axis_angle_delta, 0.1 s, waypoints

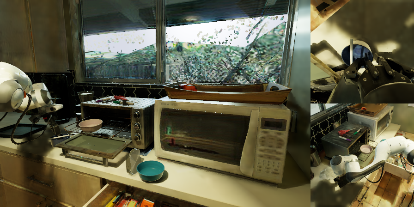R 644 430 33, 16 -17 -97, 33 94 -11, 33. Camera 32 -610 437, 86 48 -18, 49 -87 -1

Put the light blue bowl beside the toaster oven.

position: -0.1 0.1 0.6; rotation: 0.59 0.81 -0.08 0.3; gripper: 3.3
